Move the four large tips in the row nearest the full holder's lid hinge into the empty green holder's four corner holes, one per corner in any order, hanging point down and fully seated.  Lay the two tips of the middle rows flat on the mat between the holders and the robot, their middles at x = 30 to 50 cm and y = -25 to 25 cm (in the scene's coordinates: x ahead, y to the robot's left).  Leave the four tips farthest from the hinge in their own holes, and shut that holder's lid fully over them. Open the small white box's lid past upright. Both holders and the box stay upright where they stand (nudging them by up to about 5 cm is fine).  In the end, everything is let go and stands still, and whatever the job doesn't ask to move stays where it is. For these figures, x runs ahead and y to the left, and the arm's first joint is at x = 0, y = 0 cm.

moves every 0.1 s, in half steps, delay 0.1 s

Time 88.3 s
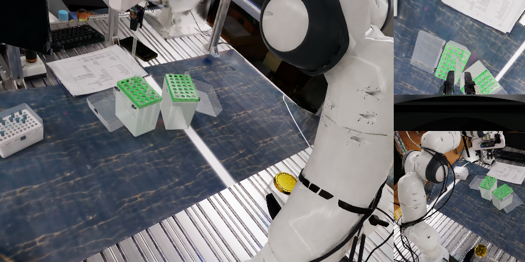C543 R485617460502600502543498590014e556542363

R577486532495490504500
R581492530495488504500
R561494517495490504500
R561496517496490507500
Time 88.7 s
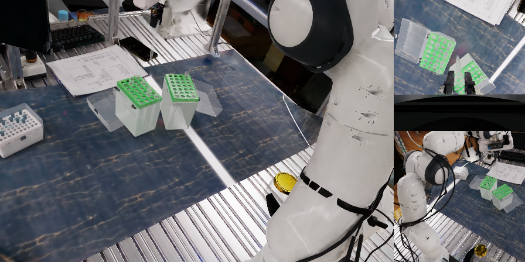C543 R498616467503600502541497591014e559541363

R558498517496488507500
R559500520497488508500
R546498514497490508500
R534506511497492508500
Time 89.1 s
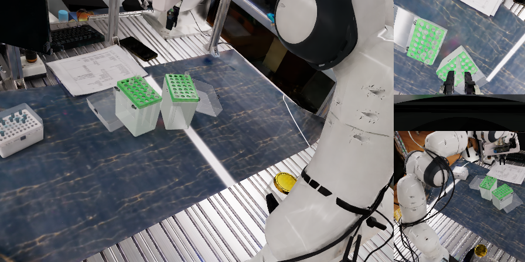C543 R508618471504600501539497592014e562541364

R519510503496492509500
R513514502496492509500
R509514501496492509500
R506510502496492509500
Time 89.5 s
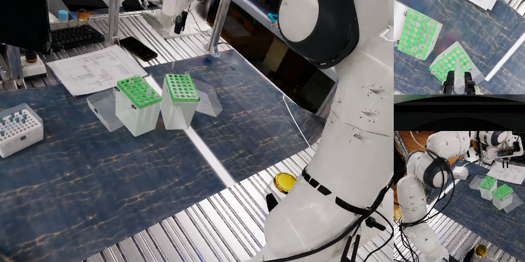C543 R513621472504600501537497593014e563541364

R502504501498494511500
R497504501498494511500
R494504501498494511500
R494506498496494509500
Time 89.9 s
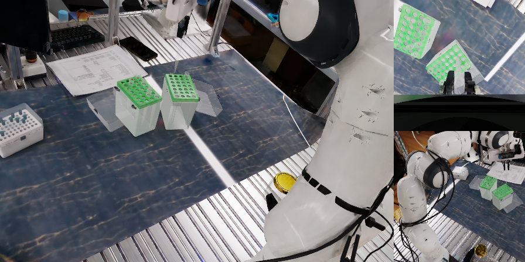C543 R515624473504600501537497593014e564541364

R494506498496494509500
R493500500496496509500
R492496502496496509500
R489492502498496511500
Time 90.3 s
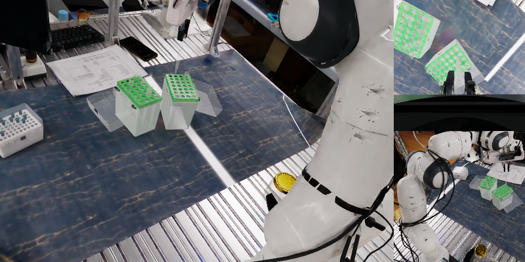C543 R516626473504600501537498593014e564541364

R489490502498496511500
R487490501498494511500
R487490501496494509500
R490490501497496508500
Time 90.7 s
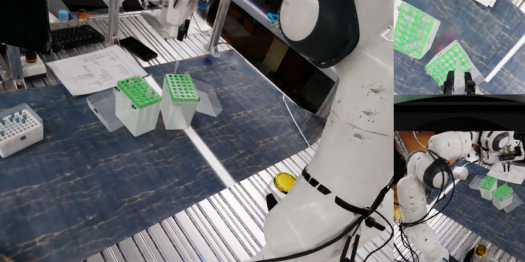C543 R516626473503600501536498593014e564541364

R493490503
R493492503
R494494501
R494496501
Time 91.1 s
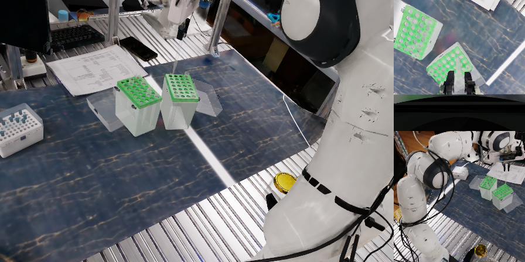C543 R515625473500600500535500594014e565541364

hold
hold
hold
hold
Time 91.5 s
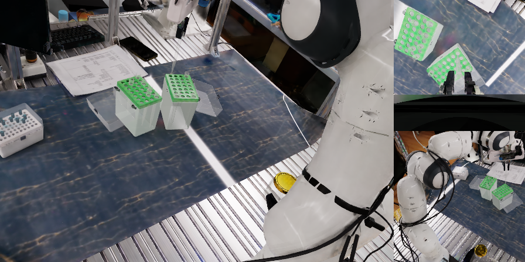C543 R515625473500600500535500594014e565541364

hold
hold
hold
hold
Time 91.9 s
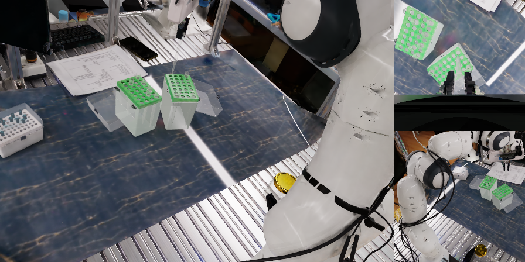C543 R515625473500600500535500594014e565541365

hold
R498508503
R495514504
R494520506
R494518506
R496514507
R496508507
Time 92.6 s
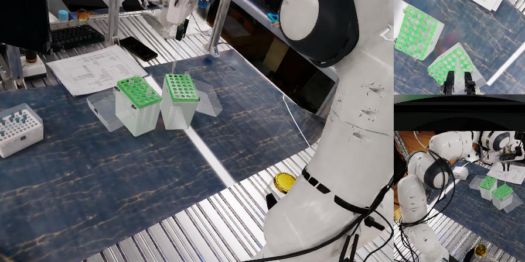C543 R515626472500600499535501594014e564541365

R497504508
R497504508
R496504507
R498502503
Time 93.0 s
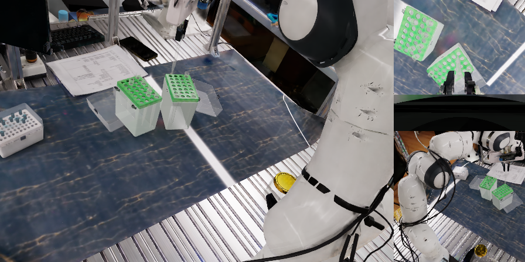C543 R514627473500600499535501594014e564541365

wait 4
R500504500
R500508500
R500514500
R501518498
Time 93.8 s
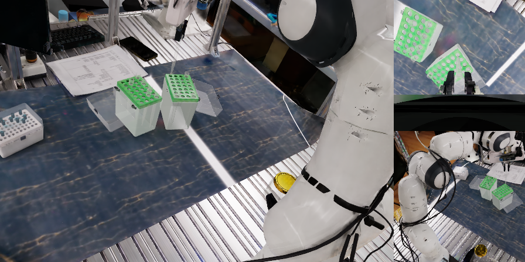C543 R514627474500600500535500594014e564541366

R499518497
R501514496
R502508494
R502504494
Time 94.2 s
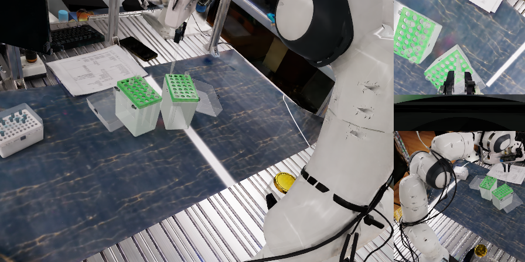C543 R514629474500600500535500594014e564542367

R503502492
R503502492
R503502492
R503502492
R502500494
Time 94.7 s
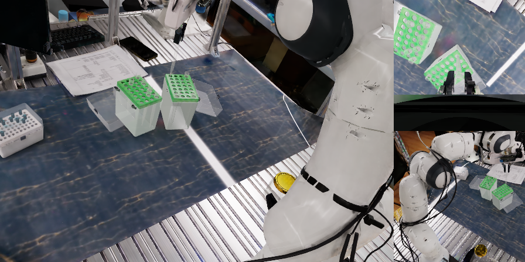C543 R514630474500600500535500594014e564542367

R502498494
R503496495
R502494497
R502494497
R504494498
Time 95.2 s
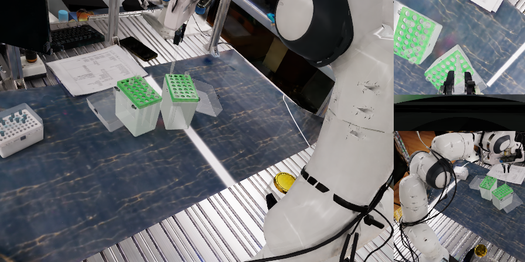C543 R514630474500600500535500594014e564542366

R504496498
hold
hold
hold
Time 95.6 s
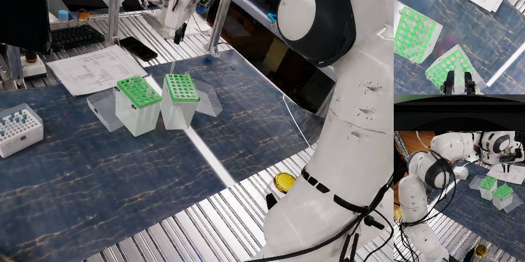C543 R514629473500600500535500594014e564541366

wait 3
R499510504
R498518506
R498540506503500499500
R497562508
R496584507
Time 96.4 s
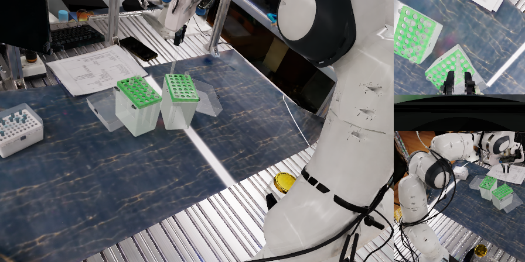C543 R514631473500600500535500594014e564542366

R496598507
R494602508
R494594508
R494580508
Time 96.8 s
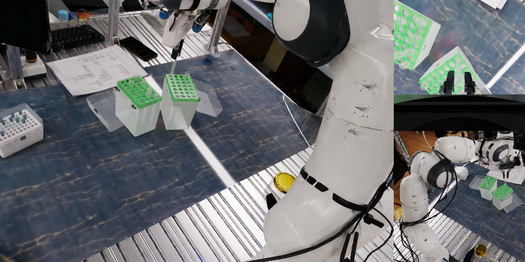C543 R514644472499600501535500594014e563543368

R494564508
R494552508
R494542508
R494536508
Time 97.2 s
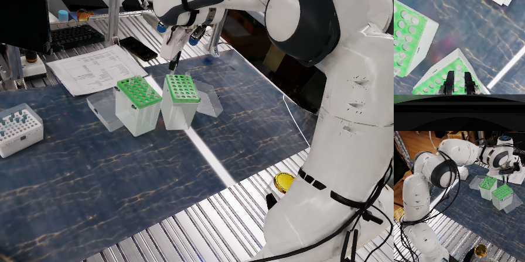C543 R514653472500600501535500594014e561545370

R494534508
R494530508
R496530507
R497530505
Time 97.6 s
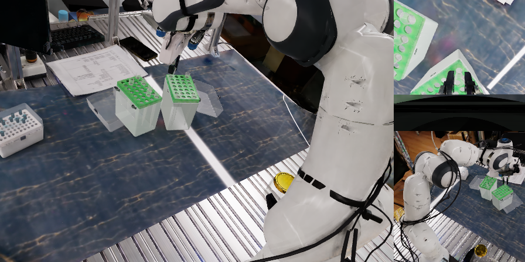C543 R514656472499600501535500594014e561546371

R497530505498500499500
R497526505498500499518
R496520507498500499518
R494516508498500499511
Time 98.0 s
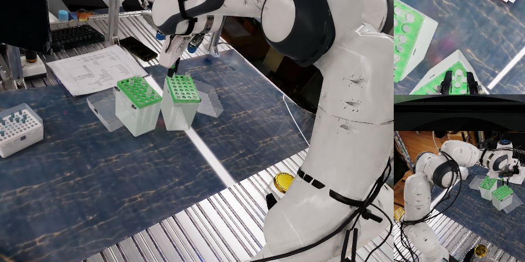C543 R515658471500600500535500594025e561546372

R493514510
R493512510
R493512510
R493510510
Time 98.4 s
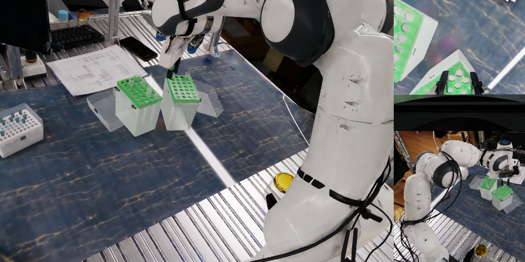C543 R515659471500600500535500594030e561547372

R493508510
R493504510
R494500508
R497498505
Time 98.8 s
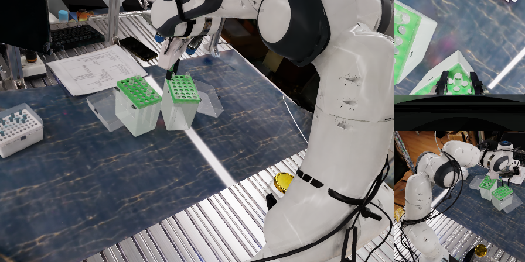C543 R514660472500600500535500594030e560548373

hold
hold
R502498497
R503498495
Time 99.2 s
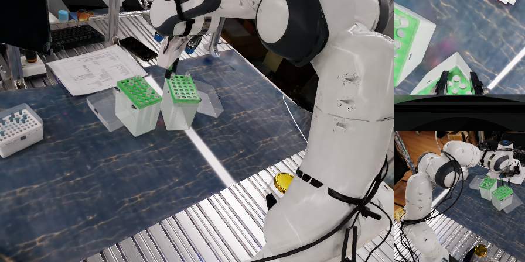C543 R513660473500600500535500594030e560548374

R503498495
R503498495
R504498498
R504498498
R503498499
R503498499
R503484499
R503472499
R501450496501496498500
R499430490502492497500
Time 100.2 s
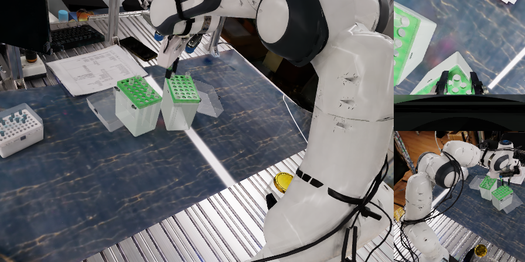C543 R514659473500600499535501594030e560548373

R494436479504480491500
R488448468503470485500
R483470457503460481500
R479486452503452478500
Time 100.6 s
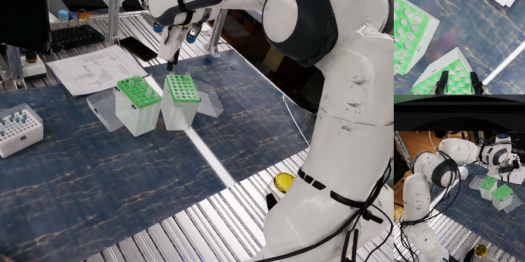C543 R513651471506600501527497596030e560545370

R481498449504450476500
R485500447502448475500
R489500445501448477500
R490496443501448477500
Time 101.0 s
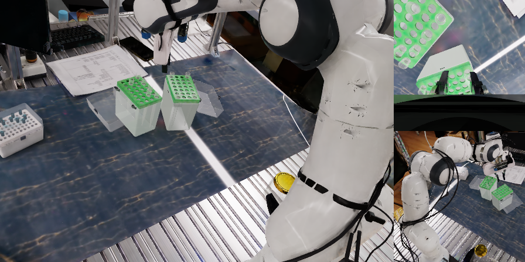C543 R509650466518598507505492600030e558545367

R490494443501446477500
R491494441501446477500
R491494441501446477500
R491494441502448475500
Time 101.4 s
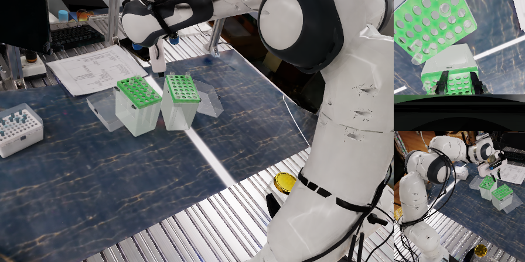C543 R506650461529595514480491598030e556543364

R491494441501448474500
R491496441501448474500
R490496440499446476500
R491498441499448476500
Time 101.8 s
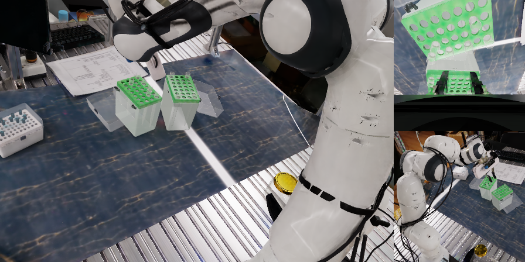C543 R502650455537590525457493590030e555542360

R499498451498460482500
R502504458496470488500
R504508462497476491500
R505512467496480492500
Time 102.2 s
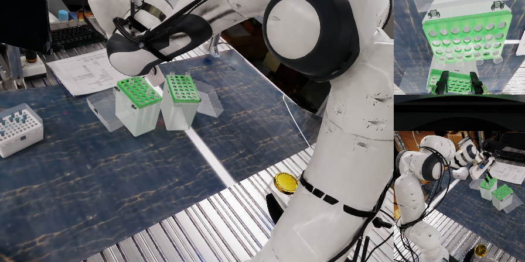C543 R500650449540586532442496581030e554541357

R502514468496482492500
R500510471496484495500
R501512474497486498500
R501514474497488498500
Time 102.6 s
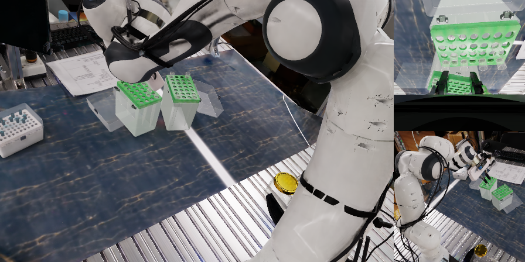C543 R500652447541584534438499578030e554540357

R501516477496490499500
R501516477496490499500
R501514481497492501500
R499510483496492502500
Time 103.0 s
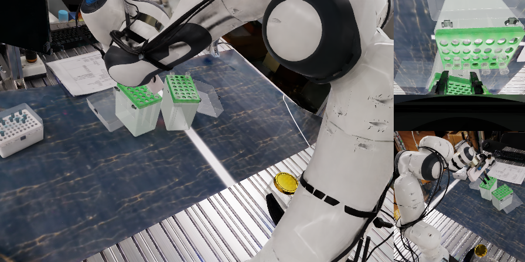C543 R500653446542584535437500577030e553540357

R500510486496492502500
R499508487496494502500
R500508486496494502500
R500508486496494502500
R502506487496494502500
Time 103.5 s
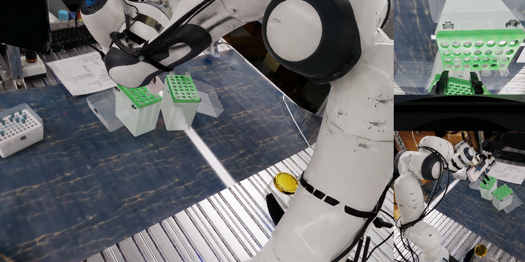C543 R499654445541584535436500577030e553540356

R502502489
R503498492
R503494495
R501494498
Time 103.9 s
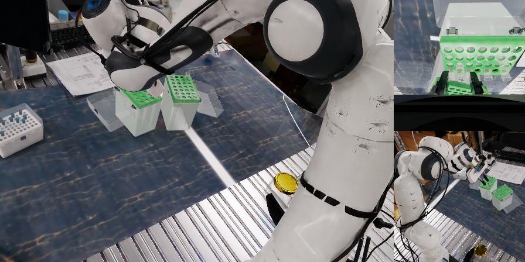C543 R499655444540585535434500575030e554540356

hold
hold
hold
R500504500
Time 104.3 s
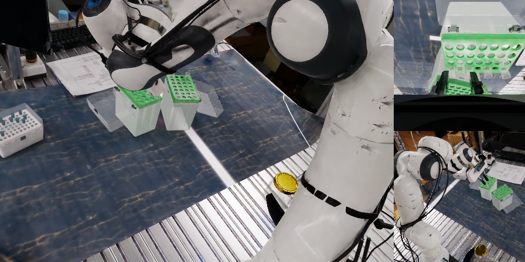C543 R500654444540585535434500575030e554540355

R500504500
R498504499
R498504499
R498504499
hold
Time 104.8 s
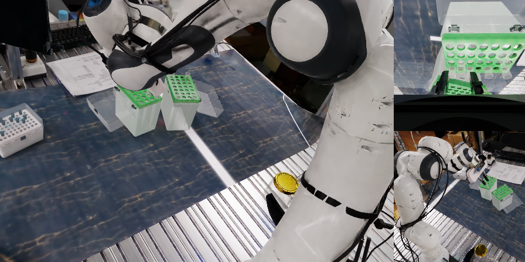C543 R500654444540585535434500575030e554540355

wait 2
R499508502
R502514501
R502520501
R501524503
R499526504
